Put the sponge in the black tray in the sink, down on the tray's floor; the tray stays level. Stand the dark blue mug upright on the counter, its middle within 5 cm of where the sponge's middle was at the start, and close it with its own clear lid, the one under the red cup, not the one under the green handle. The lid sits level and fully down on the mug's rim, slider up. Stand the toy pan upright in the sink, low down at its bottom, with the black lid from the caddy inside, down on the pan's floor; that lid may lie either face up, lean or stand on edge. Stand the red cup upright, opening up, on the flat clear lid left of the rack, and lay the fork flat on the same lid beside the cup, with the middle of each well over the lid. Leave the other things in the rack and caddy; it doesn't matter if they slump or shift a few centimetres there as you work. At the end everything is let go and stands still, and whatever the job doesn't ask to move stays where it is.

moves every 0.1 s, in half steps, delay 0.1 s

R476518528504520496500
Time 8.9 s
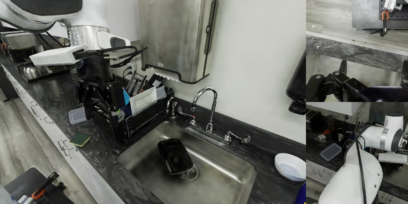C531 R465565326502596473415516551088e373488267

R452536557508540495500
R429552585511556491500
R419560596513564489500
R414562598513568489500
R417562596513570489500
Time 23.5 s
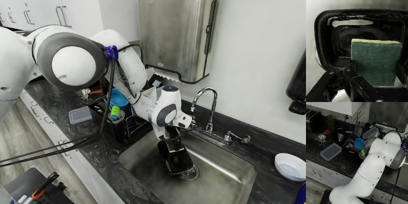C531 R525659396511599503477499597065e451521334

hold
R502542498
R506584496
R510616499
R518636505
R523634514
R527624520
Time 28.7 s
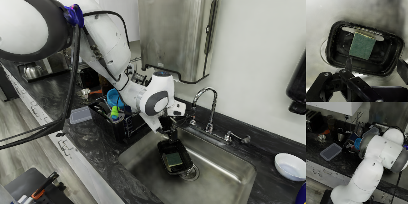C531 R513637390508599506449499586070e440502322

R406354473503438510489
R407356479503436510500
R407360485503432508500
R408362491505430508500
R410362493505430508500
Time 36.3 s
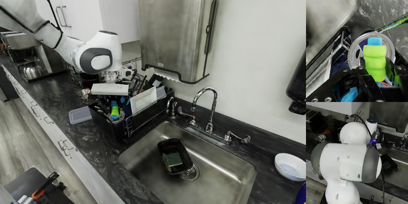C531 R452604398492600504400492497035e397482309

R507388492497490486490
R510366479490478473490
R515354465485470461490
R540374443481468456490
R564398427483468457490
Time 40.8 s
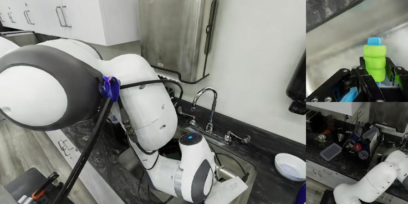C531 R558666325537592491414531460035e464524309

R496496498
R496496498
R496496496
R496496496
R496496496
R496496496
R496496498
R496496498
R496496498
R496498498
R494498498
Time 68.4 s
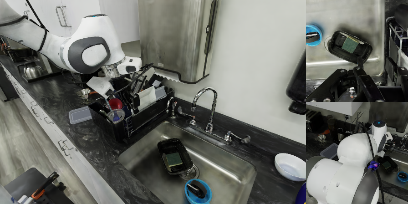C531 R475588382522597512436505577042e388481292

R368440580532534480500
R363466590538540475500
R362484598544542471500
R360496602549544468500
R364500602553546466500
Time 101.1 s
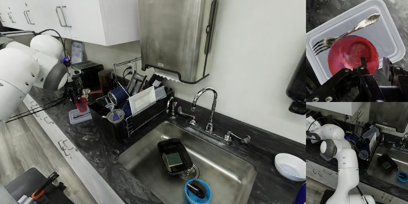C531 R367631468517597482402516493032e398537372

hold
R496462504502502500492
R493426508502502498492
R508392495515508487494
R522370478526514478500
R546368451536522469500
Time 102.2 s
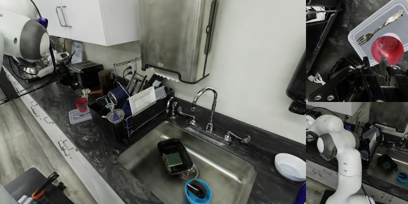C531 R380602462542591505410541517023e400508354

R642452374554528454500
R638450376556526454500
R631450380555526456500
R627450383555524458500
R619472411551520466500
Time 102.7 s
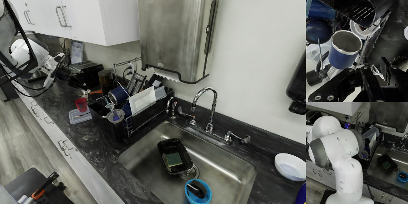C531 R410592441573565519435558550023e396490332

R611494440544514473500
R585510466533508482500
R559520482525506490500
R526516496516502497500
R502512504512500503500
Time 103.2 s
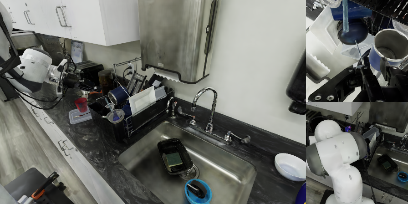C531 R428591432584548523450557565023e394486324

R489508509508498505500
R485508509508496505500
R485508509506496504500
R485508509506496504500
R485508507504496506500
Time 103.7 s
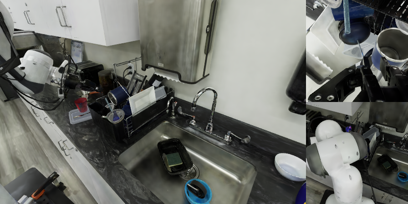C531 R429591432585547524450555567023e394486324

R488508505
R494504502
hold
hold
hold
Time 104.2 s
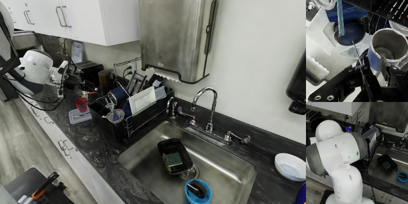C531 R427592433583549526448553566023e395486324

hold
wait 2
R518516505500500496500
R535536511498500496500
R551556516496500494500
R561572521494500496500
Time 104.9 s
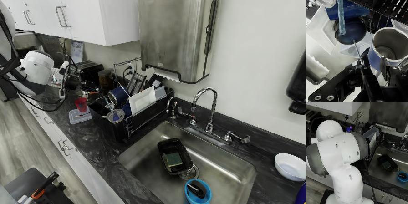C531 R430593433584547527448554566023e395486324

R560572525
R556566526
R552554532
R550546534
R538536531
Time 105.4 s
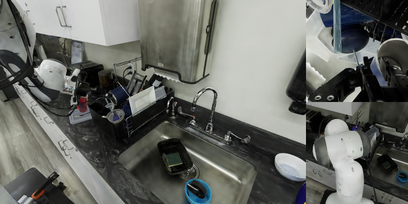C531 R441602435585546527449557564023e401490331

R526530526
R514522523
R506518521
R505516518
R505516516
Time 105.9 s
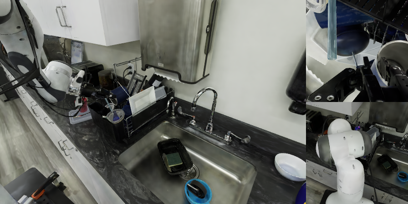C531 R444604436585546526449557565023e403491333

R505516516
R505516514
R501514510500502500476
R499508508500500500476
R496502504500500498479
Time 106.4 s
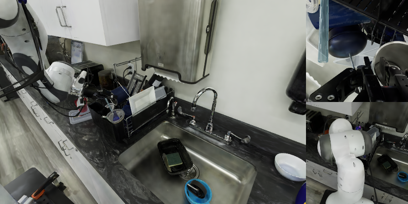C531 R445606438584547526449556565017e404492335

R496496500500500498488
R498494498500500498493
R498494498500500498493
R498494498500500498493
R498494498
R498494498
R500494498
R500494498
R500494498
R500494498
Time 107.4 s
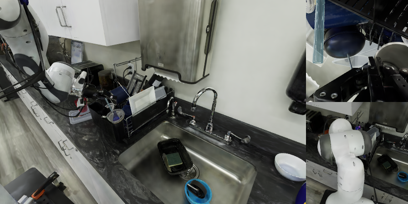C531 R444607438584547526449556565007e404493336

R500494498
R500496498
R500496498
R500496498
R500496498
R500496498
R500496498
R500496498
R500496498
R500496498
R500496498
R500496498
R500496498
R500496498
R500496498
R502496498
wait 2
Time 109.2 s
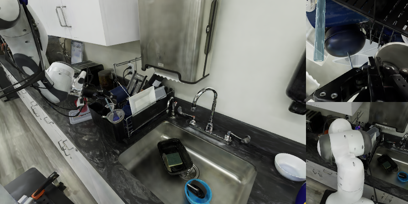C531 R444606439585546526449557565007e404493336

hold
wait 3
R504492502493500508493
R506484506487500513493
R509474509478500520493
R509468517476500524493
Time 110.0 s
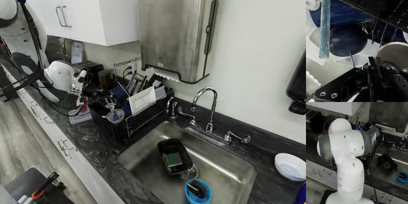C531 R445605438584548524449558564007e404492335

R508464523474500526493
R508466525474498528493
R488486505485498515493
R469502486498498502493
R451518464507498492493
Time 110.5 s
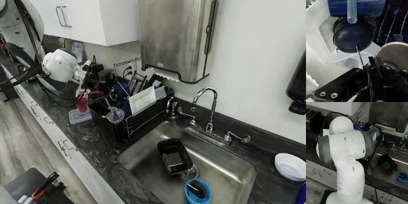C531 R446598438579559517444560557007e403490331

R442524447511498485493
R442518444514498479493
R444510442516498475493
R457472457512502469493
R468440470507502460493
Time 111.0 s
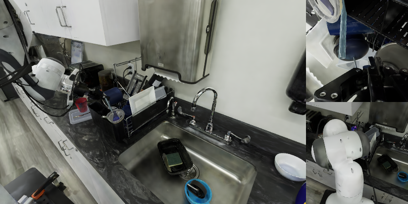C531 R435603427586548520451563560007e398489329

R475412484499502462493
R474402494493502463493
R474402500474500478493
R474406502454500493493
R471408506441500506493
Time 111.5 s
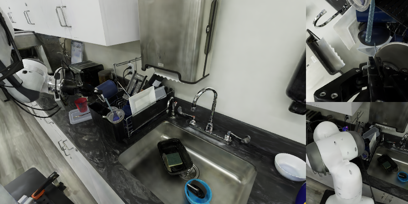C531 R431589424594530517466575557007e393488327

R469406508433500513493
R465408507431500515493
R463414507429498517493
R462430505428496521493
R460446505428494523493
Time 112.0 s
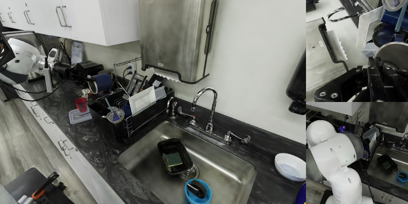C531 R426571423593537504463590524007e390485321

R456468503430492527493
R452484500432488529493
R446508496433484531493
R442526492435480535493
R439542489437478537493
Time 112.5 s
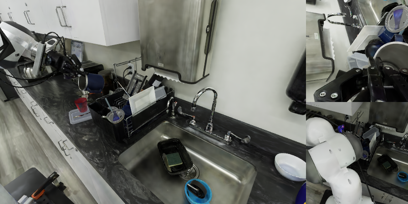C531 R419565420587548493451586484007e389485320

R439550487437478539493
R437554487439476540493
R437556487439476542493
R435558489439476542493
R434558491439476542493
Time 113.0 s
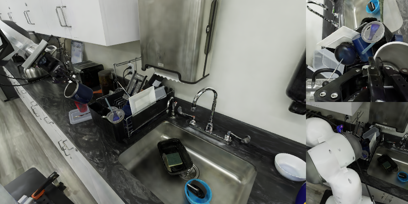C531 R408574413577561484441560445007e389485321

R434558491439476544493
R432558491439476544493
R432558493439478544493
R432558493439478544493
R456578501449482538493
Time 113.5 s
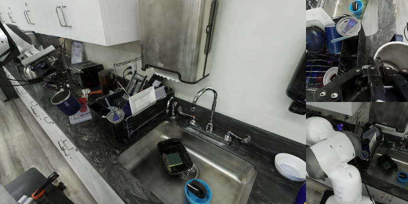C531 R399582408569567473443527423007e390487325

R477598506457486533493
R511628517470492524493
R534654527481498519493
R541660539489498515493
R543656543495498512493
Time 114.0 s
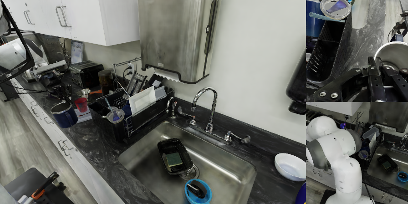C531 R399599406563569463447504416007e394492336

R527628538497500510493
R515600535500502506493
R504562530
R498536530
R496520530504502504493
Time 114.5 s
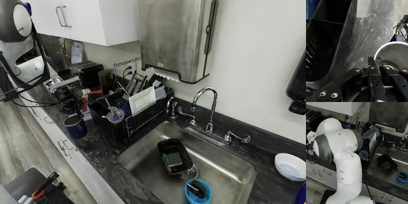C531 R405618408561569461447500415007e399499346

R496514528
R496516526
R496516524
R497516520
R497516516
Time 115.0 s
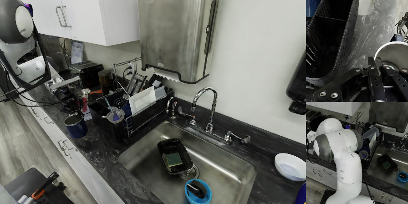C531 R404619410560570462447501415007e399500347

R497512510
R498506504
hold
hold
R502494498
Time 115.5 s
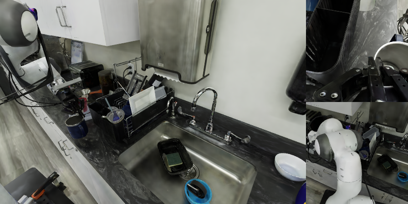C531 R404621412560571462446500416007e400502349

R502494498
R502494496
R502494496
R502510496498496500493
R502524496494494500493
R502540496492492499493
R500552494490492501493
R500552496490494501493
R498546498494496504493
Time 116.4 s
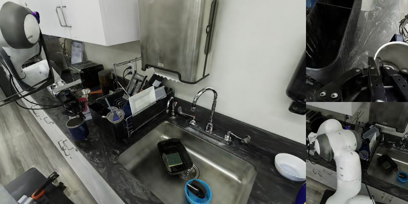C531 R404625411562569462449498414007e400504351

R498532504496498504493
R498522506
R497514508
R496510506
R496510506
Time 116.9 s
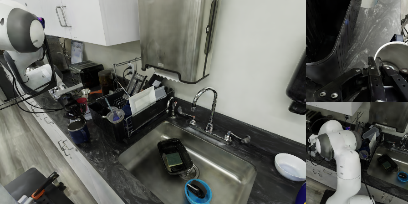C531 R405628411562568461449497414007e400506353

R496510504
R496510504
R498510504
R498508502500498502519
R498508502500498502519
R498508502500498502519
R498508502500498502510
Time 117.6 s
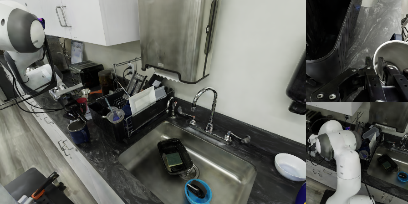C531 R404629411562569461450497414020e400506353

R500504500
hold
hold
hold
hold
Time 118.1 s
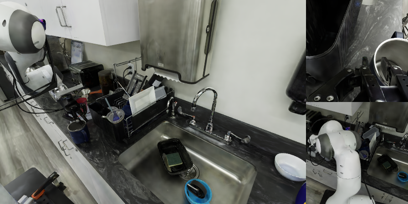C531 R404629412561569462450496413026e400506353

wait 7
R487470507
R475442514
R469424514506510500494
R465416505510522501494
R473426488518538503500
R482440475526550502500
R491452465532560502500
